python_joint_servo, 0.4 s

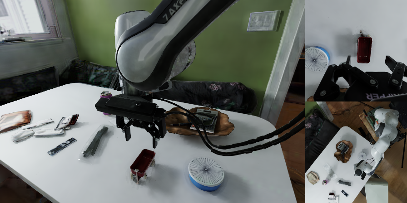R joints 53 39 -24 -97 22 133 81, 571 363 115, -1 2 -100, 89 46 0, 87. Camera 253 569 431, 71 -57 -43, -64 -77 -3
arm.servo_j([0.923, 0.689, -0.419, -1.686, 0.377, 2.321, 1.418])
arm.gripper.move(0.087)

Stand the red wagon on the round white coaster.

arm.servo_j([0.946, 0.711, -0.441, -1.676, 0.376, 2.326, 1.451])
arm.gripper.move(0.086)
